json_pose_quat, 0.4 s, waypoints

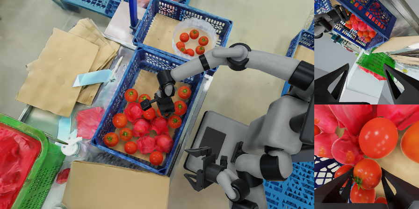R 444 67 275, -17 33 -93, 64 -68 -36, 66. L 279 266 552, 78 1 -63, -35 83 -43, 89. Camera 366 327 1448, 10 -23 -97, -92 -40 0
{"right": {"position": [0.444, 0.067, 0.275], "rotation": [0.188, -0.917, -0.352, 0.018], "gripper": 0.066}, "left": {"position": [0.279, 0.266, 0.552], "rotation": [0.413, -0.264, 0.863, -0.122], "gripper": 0.089}}

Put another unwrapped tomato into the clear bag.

{"right": {"gripper": 0.058}}
